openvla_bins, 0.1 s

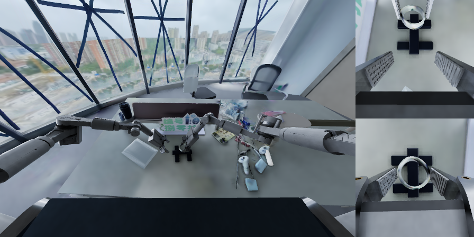R 44 231 800, -38 69 62, -5 -68 73, 65. L -74 224 779, 51 60 61, 6 69 -72, 78. Base. Camera 811, 0 -73 -68

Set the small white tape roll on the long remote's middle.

127 130 130 128 128 128 187 128 128 128 128 128 128 254 128 128 128
